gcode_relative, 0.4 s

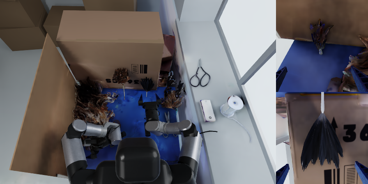R 601 -123 144, 97 3 -24, -3 100 1, 103. L 227 338 82, -22 84 -49, 97 22 -7, 102. Camera -28 -31 1312, 49 -1 -87, -4 -100 -1

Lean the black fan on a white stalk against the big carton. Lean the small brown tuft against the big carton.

T1 G91 G1 X0.5 Y0.6 Z1.5 A0.2 B-0.1 C0.0 S103.0
T2 G91 G1 X0.1 Y0.0 Z-0.1 A0.0 B0.0 C0.0 S103.3
